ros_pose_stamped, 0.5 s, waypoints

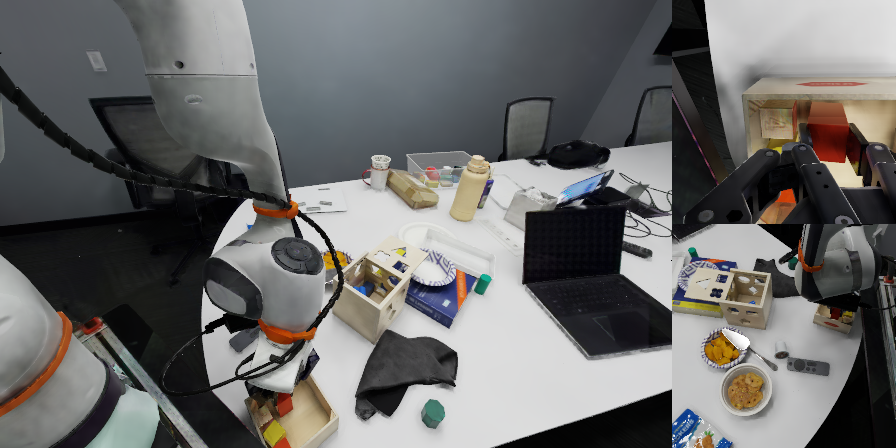R 214 -138 65, -15 7 -99, 92 -35 -17, 30. Camera 78 -348 644, 67 45 -59, 58 -82 2
pose: {position: {x: 0.2139, y: -0.1380, z: 0.0645}, orientation: {x: -0.819, y: -0.567, z: 0.044, w: 0.072}}
gripper: {position: 0.0303}

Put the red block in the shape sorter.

pose: {position: {x: 0.2717, y: -0.1460, z: 0.1753}, orientation: {x: -0.791, y: -0.603, z: 0.055, w: 0.087}}
gripper: {position: 0.0000}
